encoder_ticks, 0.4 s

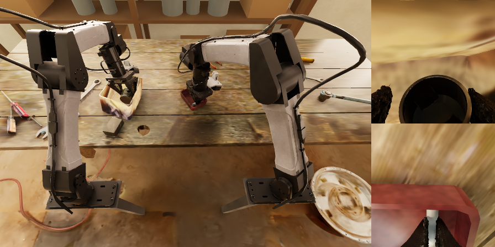R joints 33 131 104 -63 0 93, 369 -69 17, 0 0 -100, -87 -49 0, 8. L joints -6 140 121 -85 11 13, 409 237 31, -26 -16 -95, -27 -93 23, 69. Camera -89 0 555, 54 -2 -84, -2 -100 1
2420,3542,3235,1335,2046,3108,8,1981,3646,3422,1085,2173,2192,69

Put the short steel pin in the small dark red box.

2420,3542,3235,1335,2046,3108,0,1981,3640,3418,1083,2177,2182,69
